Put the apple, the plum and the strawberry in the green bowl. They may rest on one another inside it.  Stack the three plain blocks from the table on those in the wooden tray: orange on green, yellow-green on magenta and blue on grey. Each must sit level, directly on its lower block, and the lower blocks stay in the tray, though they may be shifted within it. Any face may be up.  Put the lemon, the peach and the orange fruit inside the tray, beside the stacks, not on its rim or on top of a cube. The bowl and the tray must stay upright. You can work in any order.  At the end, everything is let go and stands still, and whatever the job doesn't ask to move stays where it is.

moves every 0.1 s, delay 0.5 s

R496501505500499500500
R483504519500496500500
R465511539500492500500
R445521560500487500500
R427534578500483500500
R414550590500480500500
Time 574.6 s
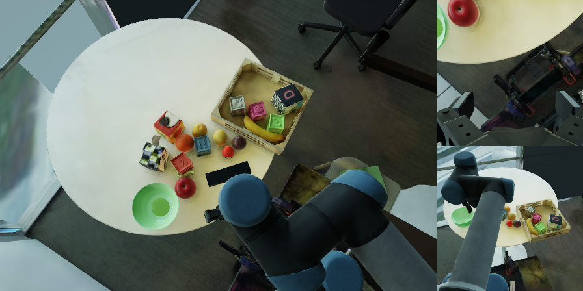C574 R509671257501600500595499530085

R430544571500483500500
R428554571500483501500
R431561566500483501500
R435563560499484500500
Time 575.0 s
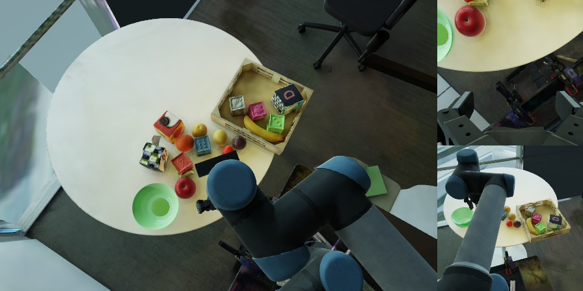C574 R502673265501600500594499535085

R446556548499487500500
R463541532499491500500
R477526518500495500500
R488515509
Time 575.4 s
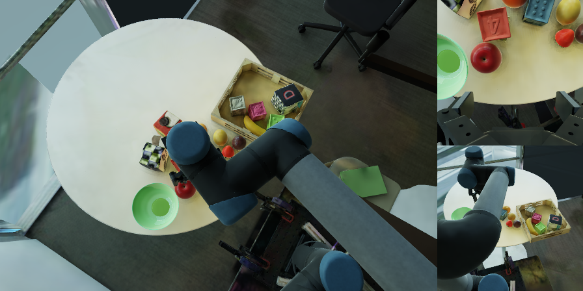C574 R484684284500600500587499549085

R494508504
R497505501
R498503500
R499502499
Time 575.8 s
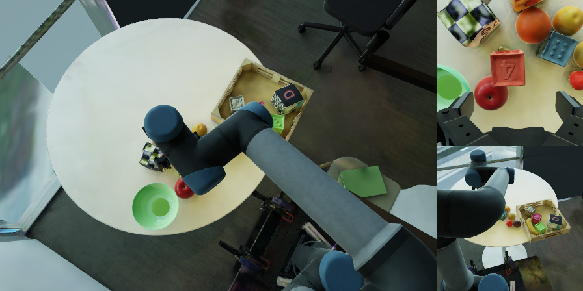C574 R471696297500600500581500558085

hold
hold
hold
hold
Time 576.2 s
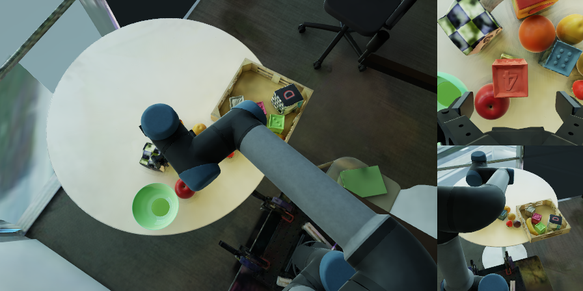C574 R469699299500600500581500559085

hold
R501506500499499500485
R501512499499499500485
R500518499499499500485
R500522499
R500525499
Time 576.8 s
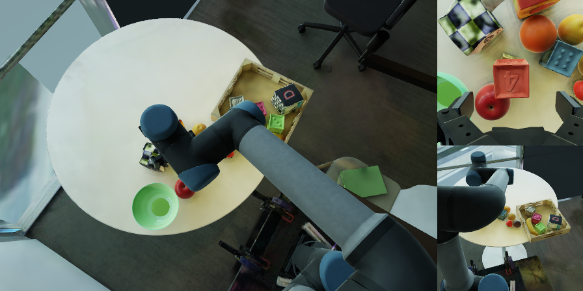C574 R469699298500600500580500559085

R500526499
R500526498
R500526498
R500526498
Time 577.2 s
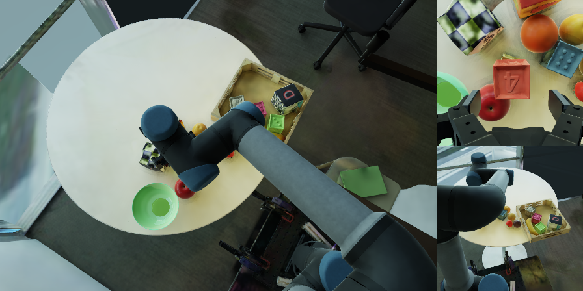C574 R469701298500600500580500560070

R500527498500499500500
R500526497
R500525497
R501522497
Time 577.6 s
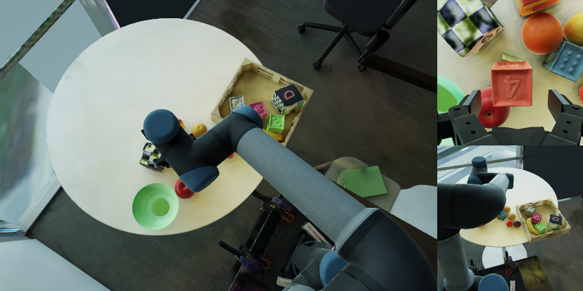C574 R468707298500600500580500560070

R501520498
R501519499
R501518499
R501517499
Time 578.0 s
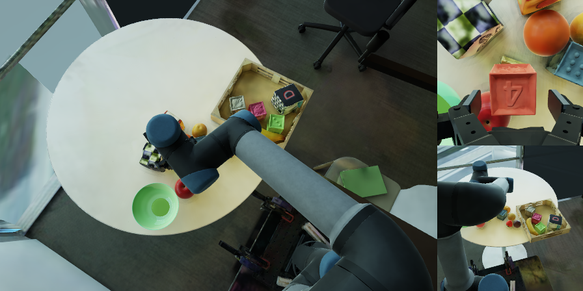C574 R468712298500600500580500561070

R501516499
R501513499
R501509499
R501506499
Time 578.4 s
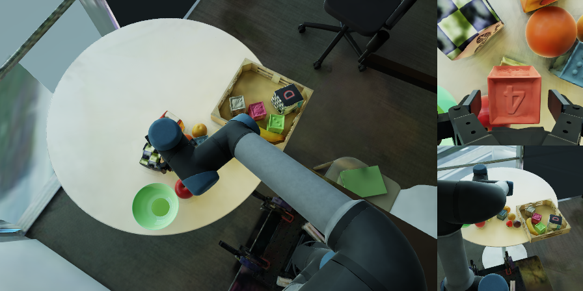C574 R468717298500600500579500561070

R501504499
R501503499
R501500499
R501498499
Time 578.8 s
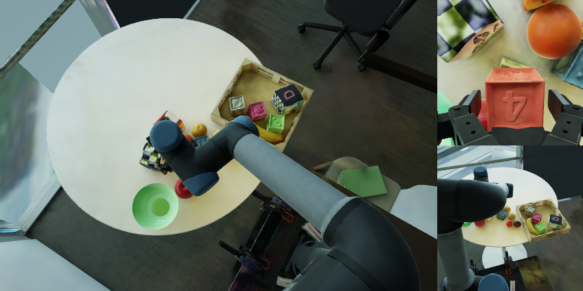C574 R468720298500600500579500561070

R501498499500500500460
R501498499500500500460
R500497500500500500460
R500497500
R500497500500500500460
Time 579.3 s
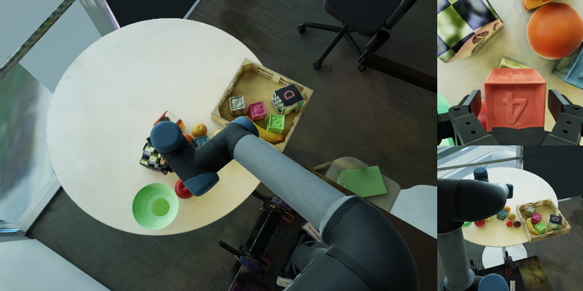C574 R468721298500600500579500561070

R500497500500500500460
R500498500500500500460
R500498500500500500460
hold
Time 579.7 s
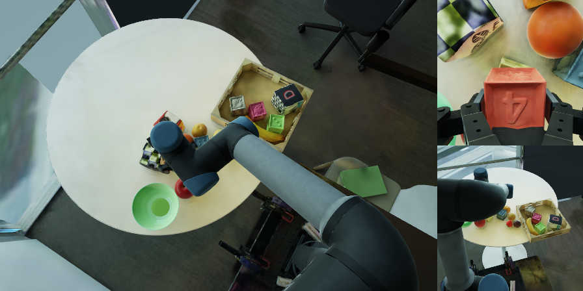C574 R468721298500600500579500561050

hold
hold
hold
R499493501
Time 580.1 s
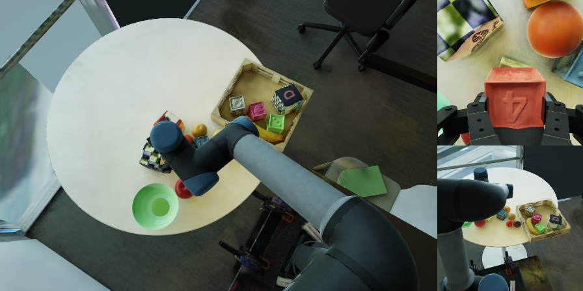C574 R469721297500600500579500561045

R499487501
R500482500
R500483500
R500487500
R500492500
R500496500
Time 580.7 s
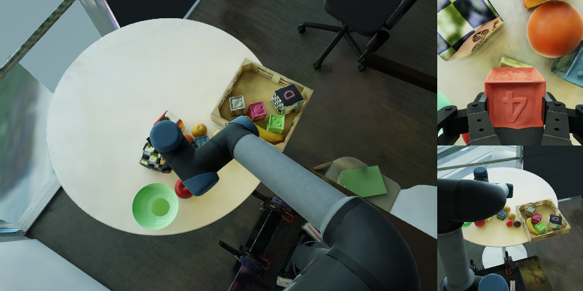C574 R469720297500600500579500561045

R500498500
hold
hold
hold
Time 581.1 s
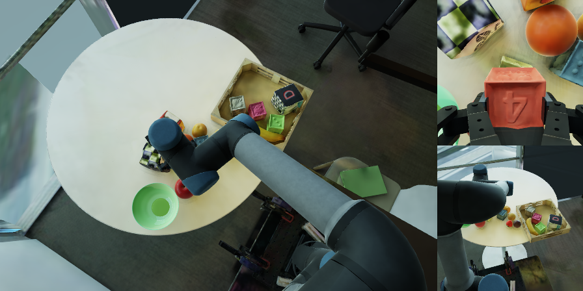C574 R468717298500600500579500561045

hold
R506500505500501500490
R522499520500506500490
R547498540500514500490
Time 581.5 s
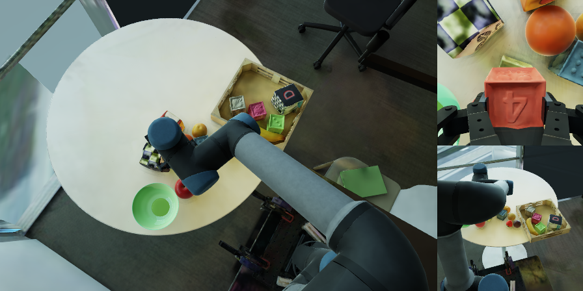C574 R469716298500600500579500561045

R577497561500522500490
R608496576500531500490
R592497562500526500490
R611497564500531500490
R627497560500534500490
R605498546500528500490
R619498542500531500490
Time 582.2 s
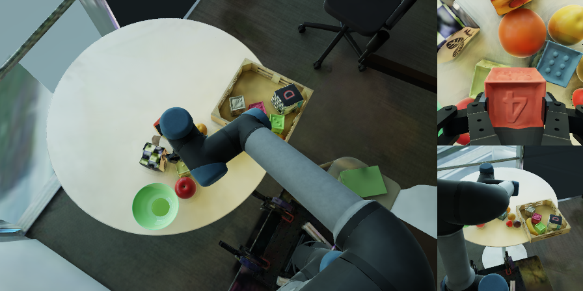C574 R478715306500600500585500553045

R624499534500532500490
R599499524500525500490
R600500518500525500490
R590500512499523500490
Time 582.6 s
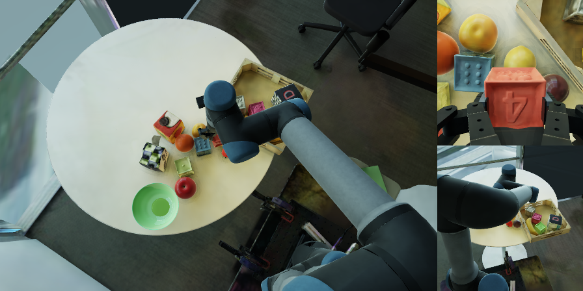C574 R504713322500600500595500530045

R574500507499519500490
R553501504499514500490
R532501501500509500490
R517502499500505500490
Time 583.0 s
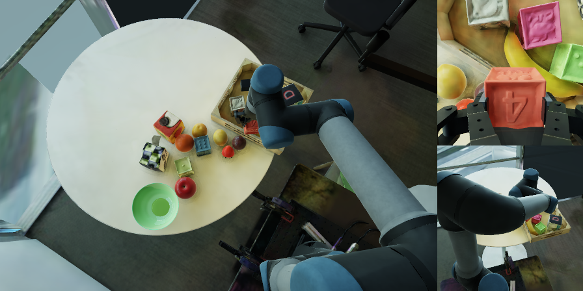C574 R531713331500600500600500506045

R509502498
R504502498
R503502498
R502502499
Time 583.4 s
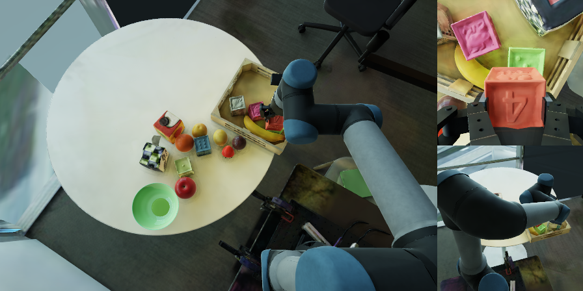C574 R549712334500600500600500491045

hold
hold
hold
hold
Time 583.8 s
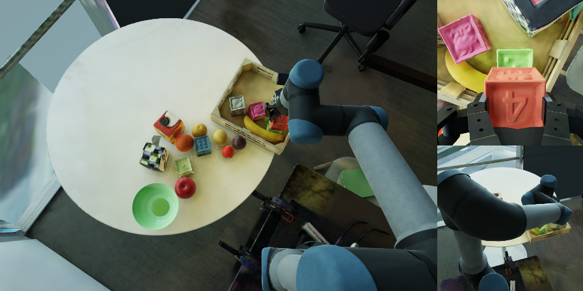C574 R552712334500600500599500488045

hold
R500503505
R501505511
R502508516
R503510520
R503511516
R502512512
R501513508
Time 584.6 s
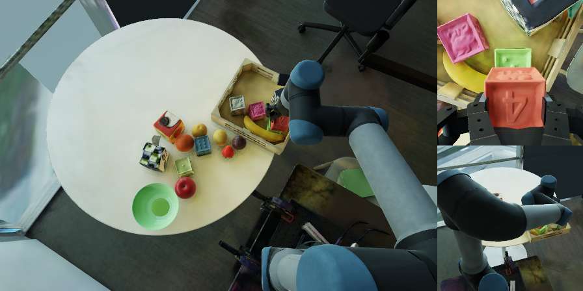C574 R553713334500600500599500487045

R501514505
R501512503
R500509501
R500506500499500500520
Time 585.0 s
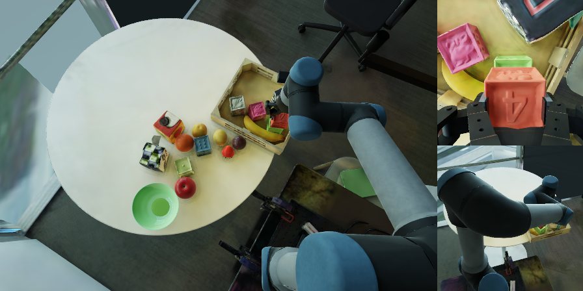C574 R553715337500600500599500487045

R500504500499500500520
R500503500499500500520
R500502500499500500520
R500495500500500500513
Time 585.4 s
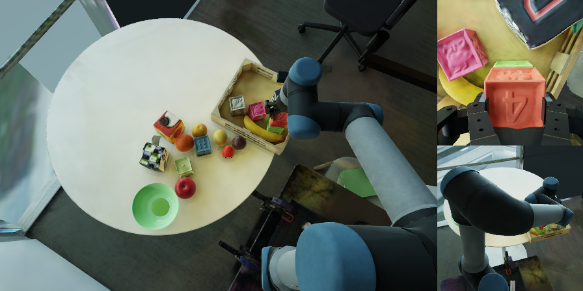C574 R554718339500600501599500487045

R500489501
R500482501
R500477501
R500476501
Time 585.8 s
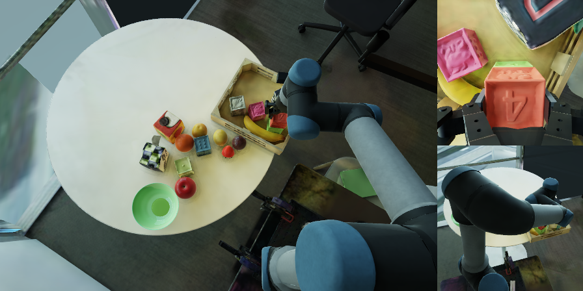C574 R554719339500600500599500487059

R500474501501500500520
R500474501501500500520
R500478501501500500520
R500484501501500500519
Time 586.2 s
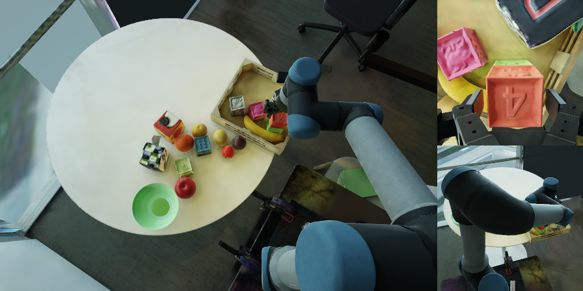C574 R554717339500600499599500487065

R500489501501500500505
R500492501
R500494501
R500494501
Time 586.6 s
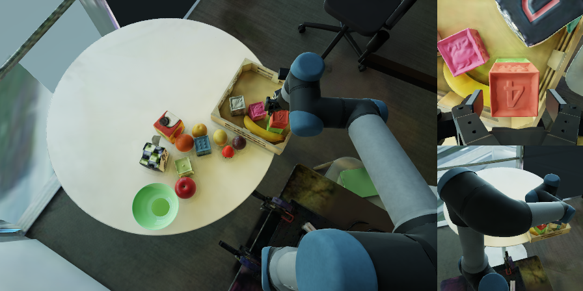C574 R554712339500600499599500487073

R500495501
R500497501
R500498501
hold
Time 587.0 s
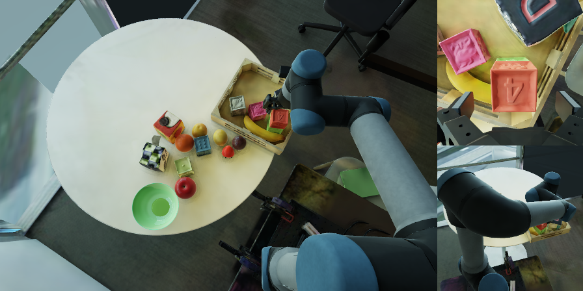C574 R554710338500600499599500487085

hold
hold
hold
R495502499
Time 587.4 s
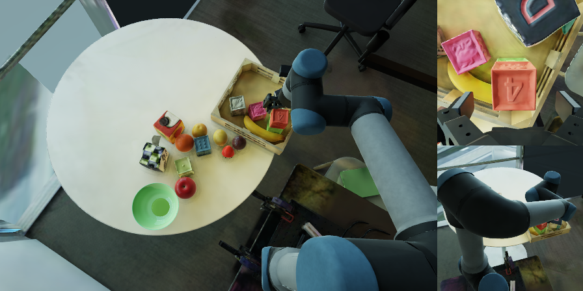C574 R554709339500600500599500487085

R482504495499502502500
R462506489498504503500
R438510481497507505500
R414513470495509507500
R395517457493512508500
R380519442491514508500
R404516450492511506500
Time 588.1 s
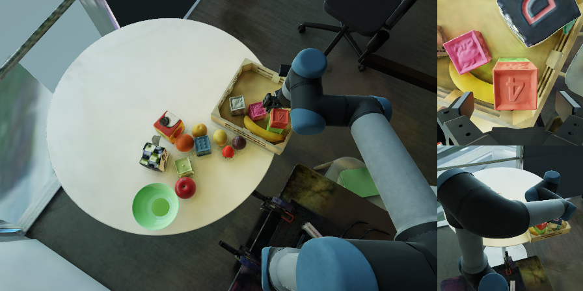C574 R552709339500600500599500486085

R400517439490512506500
R398517428488513505500
R419515439490510504500
R414516427488511503500
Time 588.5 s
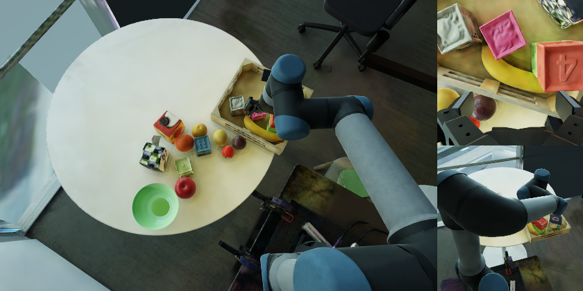C574 R534710333495600498598505479085

R414516417487512502500
R413516406486513501500
R433513423488510500500
R439512422488510499500
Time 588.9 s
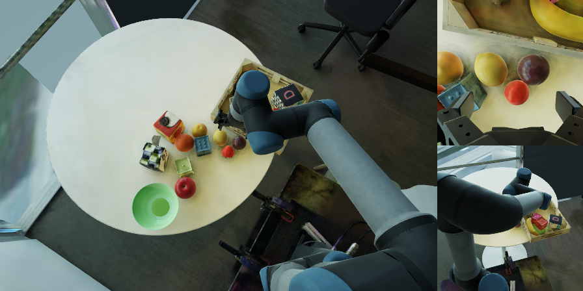C574 R509713320488599492595509469085

R448511426489509498500
R455511431490508498500
R465510443491506498500
R478508460494504498500
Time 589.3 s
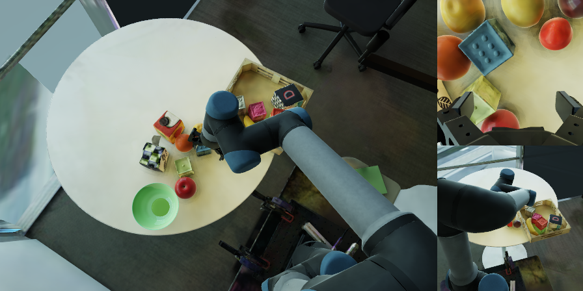C574 R488716302485598484591508459085

R487507475496502499500
R494505485497501499500
R498505491
R499505494
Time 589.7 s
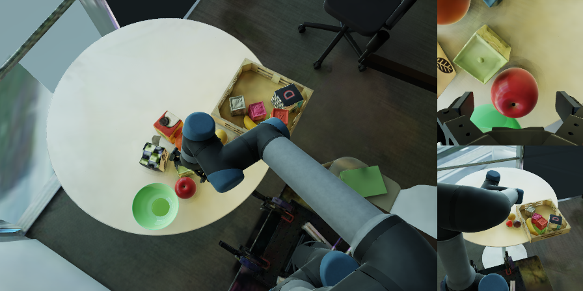C574 R474718285484596477587503451085

R500505496
R500504497
R501503498
R501502499
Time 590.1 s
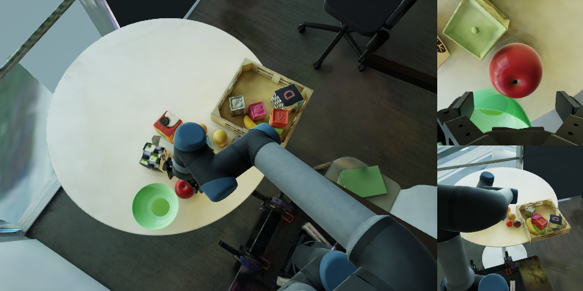C574 R470718279484595475586501449085

hold
hold
hold
hold
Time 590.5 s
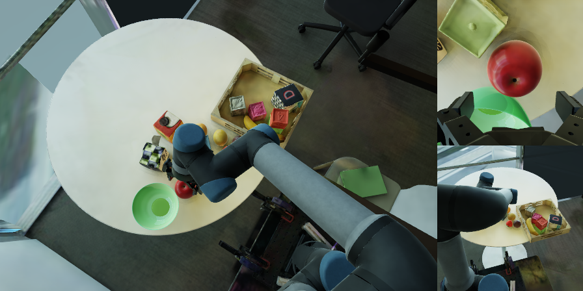C574 R470719278484595474586500449085

hold
R500505501
R500511501
R500517501
R500521501
R500523500
R500524500
R500525500
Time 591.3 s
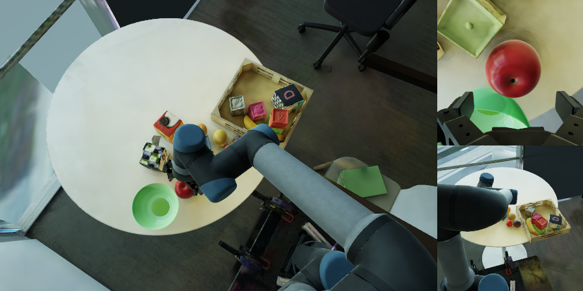C574 R470720277484595473586500449085

R500525500
R500525500
R500525501
R500525501
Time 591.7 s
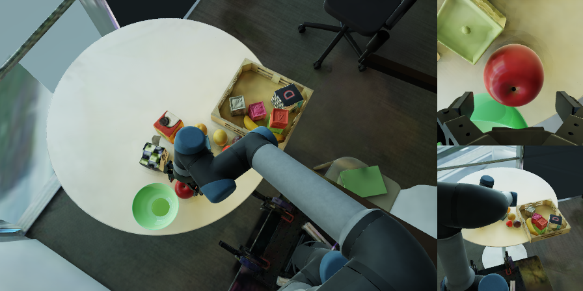C574 R470725277484595473586500449085

R500525501
R500520500
R501514500
R501508500
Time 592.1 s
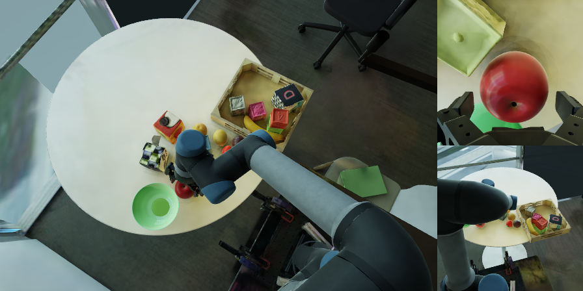C574 R470730277484595473586500449085

R500504500
R500502501
R500499501
R500497501
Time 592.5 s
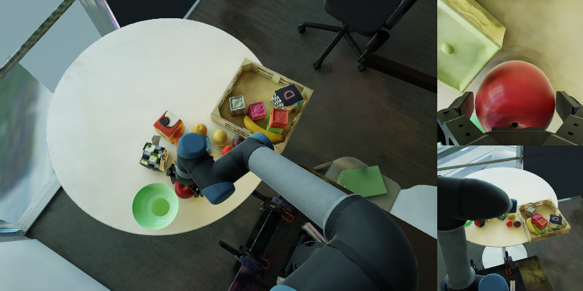C574 R470736277484595473586500449085

R500496501500500500460
R500496501500500500460
R500496501501500500460
R499496502501500500460
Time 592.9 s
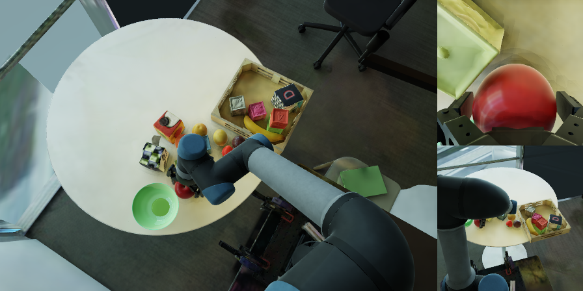C574 R470737277484595473586500449085

R499496502501500500460
R499497502501500500460
R499497501501500500460
R499498501500500500460
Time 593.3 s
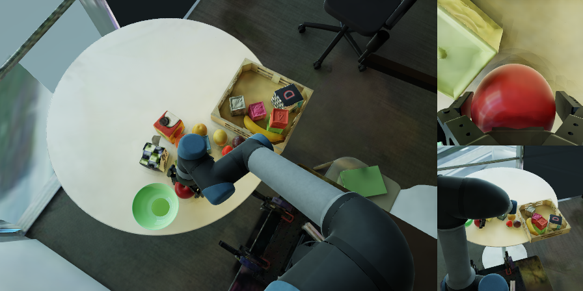C574 R470738277484595473586499449078

hold
hold
hold
hold
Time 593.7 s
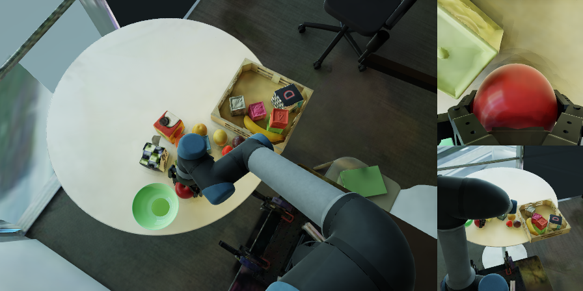C574 R470737277485595473586500449070

R500495499
R500489499
R500483499
R500479499
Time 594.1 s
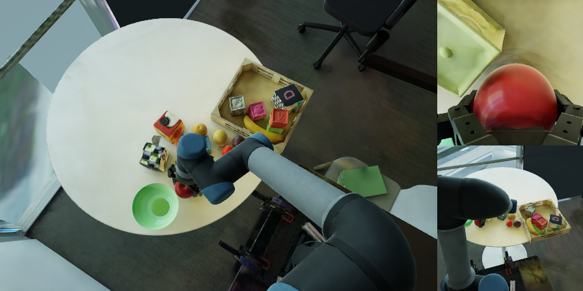C574 R470737277485595473586500449070

R500476500
R500475500
R500475500
R500475500
R500475500
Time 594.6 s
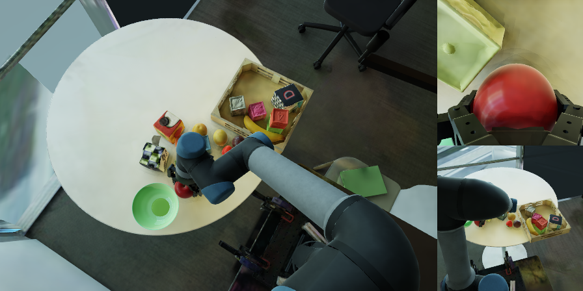C574 R470734277485595473586499449070

R500475500
R500475500
R500475500
R500475500
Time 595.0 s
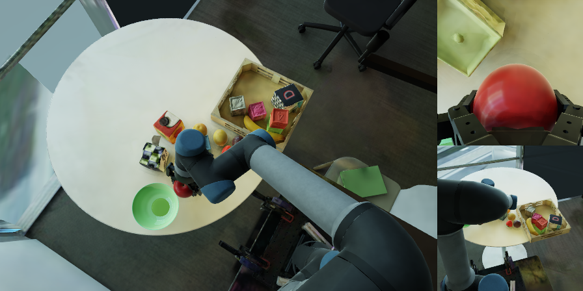C574 R470729277485595473586499449070

R500475500
R500475500
R500475500
R500480500
